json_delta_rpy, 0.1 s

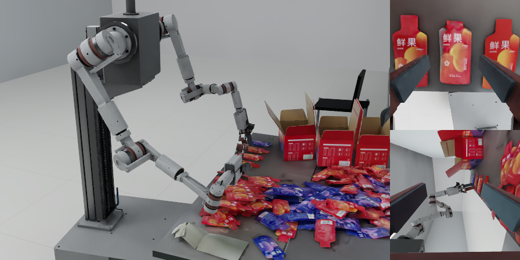R 593 -210 182, 18 98 2, 2 1 -100, 78. L 559 187 48, 27 -4 -96, -14 -99 0, 72. Base. Camera 778 -1811 868, -22 91 -34, 97 24 0

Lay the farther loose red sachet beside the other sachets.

{"left": {"position": {"x": -12.8, "y": 7.4, "z": 16.8}, "grip": 0.99}}
